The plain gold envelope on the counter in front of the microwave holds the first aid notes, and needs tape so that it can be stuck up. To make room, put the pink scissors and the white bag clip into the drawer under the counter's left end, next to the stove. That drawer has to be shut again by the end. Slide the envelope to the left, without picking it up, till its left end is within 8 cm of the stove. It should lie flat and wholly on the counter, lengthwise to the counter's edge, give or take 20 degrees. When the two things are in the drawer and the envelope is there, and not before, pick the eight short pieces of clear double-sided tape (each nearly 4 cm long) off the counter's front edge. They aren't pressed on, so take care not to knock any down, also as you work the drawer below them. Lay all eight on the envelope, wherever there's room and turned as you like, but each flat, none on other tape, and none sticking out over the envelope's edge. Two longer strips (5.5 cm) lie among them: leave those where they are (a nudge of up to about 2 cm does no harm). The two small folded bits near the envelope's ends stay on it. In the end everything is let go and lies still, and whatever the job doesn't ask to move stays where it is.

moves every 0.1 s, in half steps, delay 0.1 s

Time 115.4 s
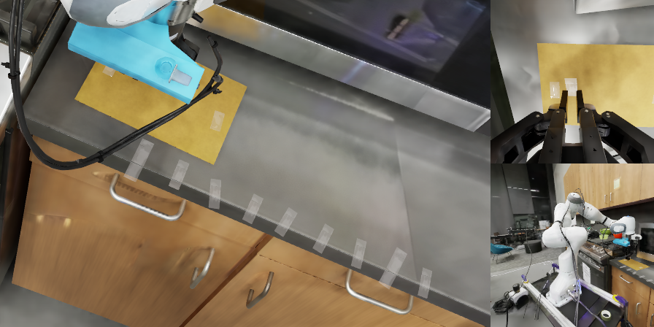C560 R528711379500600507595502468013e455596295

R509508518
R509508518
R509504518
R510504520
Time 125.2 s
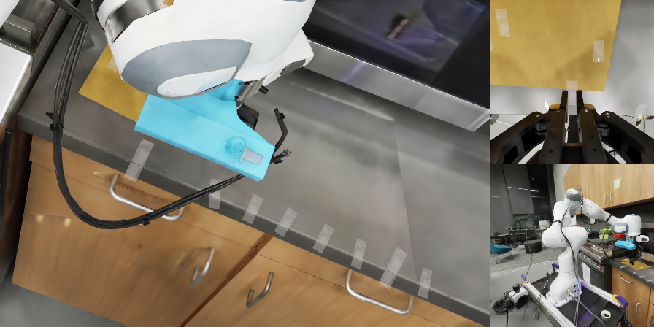C560 R545707362501600508595502470013e457591293

R471496575505508496490
R472506579505508496490
R481514575504510495490
R490518566502510493490
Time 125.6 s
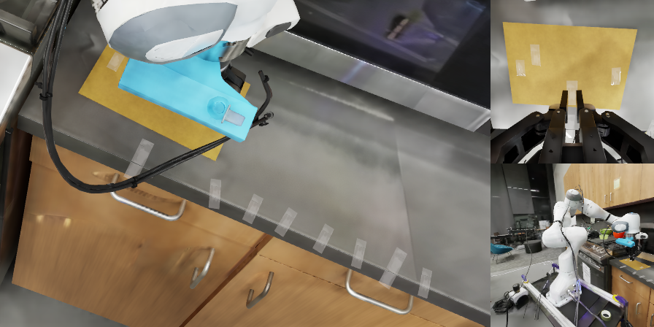C560 R540705372500599513595504469013e457591293

R494524555500508493490
R498526544497506492490
R499528536497506492490
R501528527495504494490
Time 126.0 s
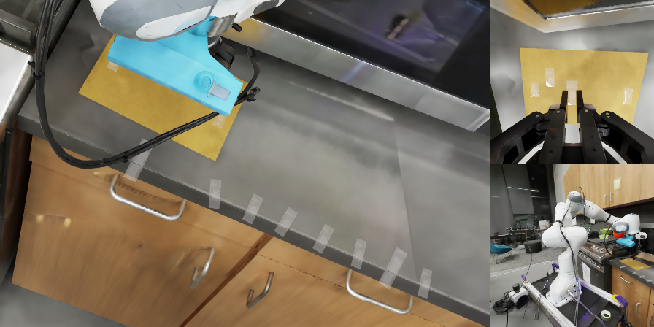C560 R538706381501599515595504468013e458594296

R502524516495504494490
R503526508496504495490
R502528503495506496490
R503530500495504496490
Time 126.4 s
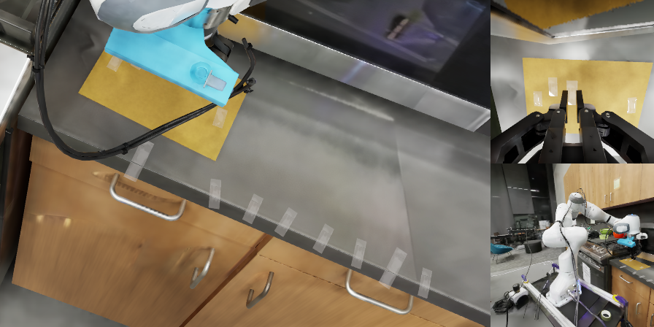C560 R538708383501599516594504467013e458596298

R503532498495504496490
R503532498496504495490
R503528498495504494490
R502526496495502494490
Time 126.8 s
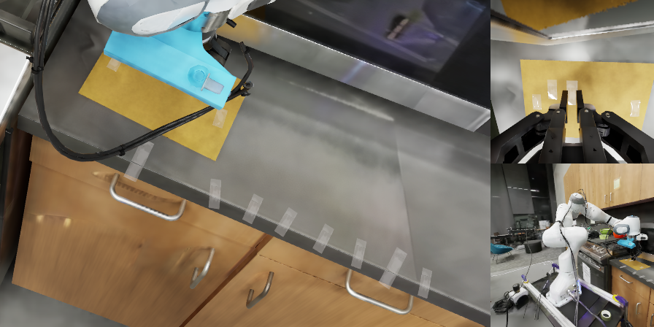C560 R538710384501599516594504467013e458597299

R502522496494502495490
R502520496495502496490
R505518496495502496490
R505518496495502496490
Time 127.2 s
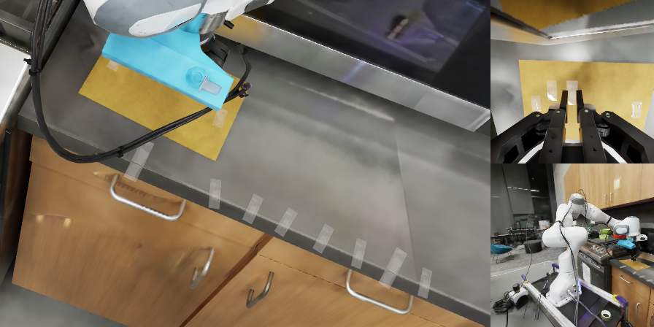C560 R538711384502599515594503467013e457598300

R503516498495502496490
R500512497
R499506498
hold
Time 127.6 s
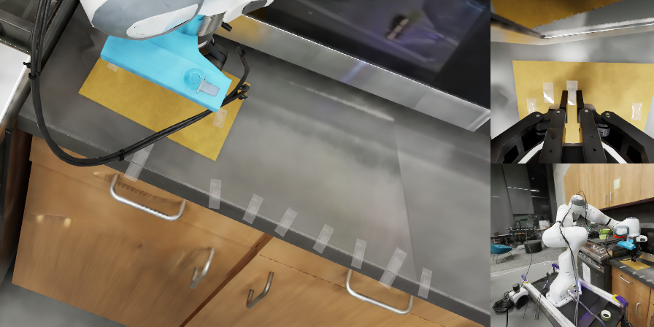C560 R539713383504599513594501466013e457600300

hold
R496496498
R496496498
R496496498
R496496498
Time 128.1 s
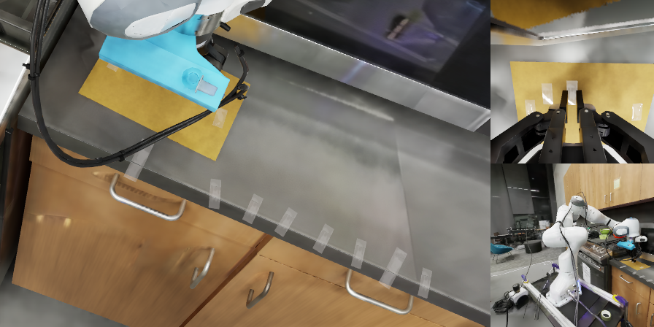C560 R539714383504599513594500466013e456601301

R499496498
R499496498
R499496498
R499496498
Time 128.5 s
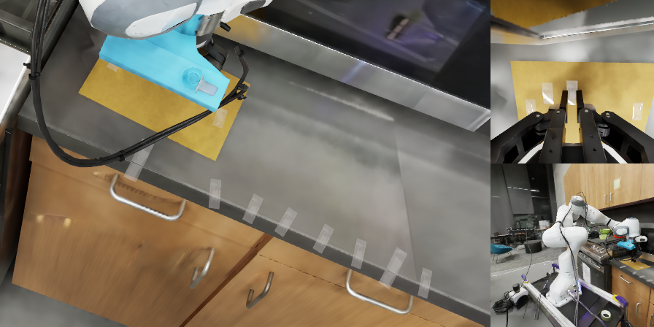C560 R539713383504599513594501466013e456601301

hold
hold
hold
hold
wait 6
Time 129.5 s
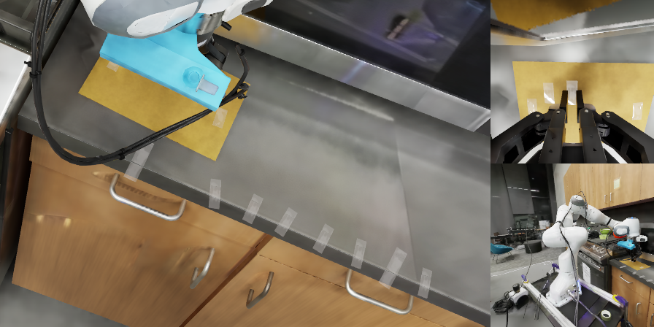C560 R538713383503599513594501466013e456600301

hold
R500502497500500500517
R500502497500500500517
R500502497500500500517
R500500497502500499509
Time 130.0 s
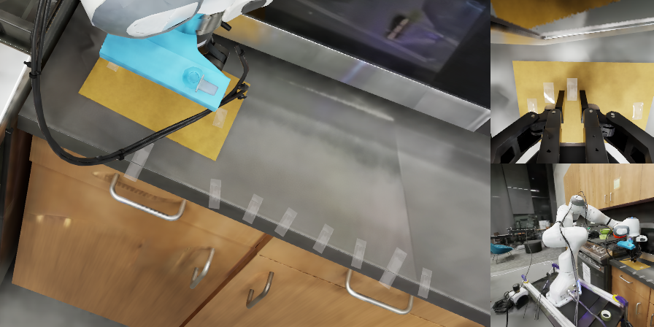C560 R538713383503599513594501466030e456600301

hold
hold
hold
R504498505
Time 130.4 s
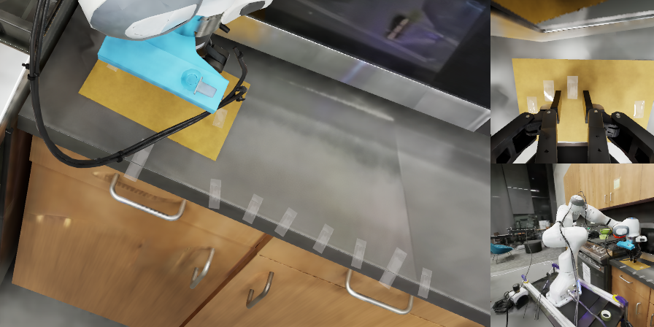C560 R538713383503599513594502466030e456600300

R505498504
R504498505
R502500503
R510476480500498500500
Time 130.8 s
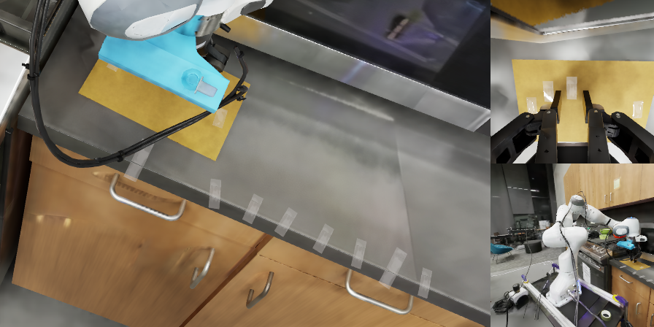C560 R538713383504599513594501466030e456600300

R520452457497494500500
R528454431494488502500
R529466413489482506500
R529484403486478508500
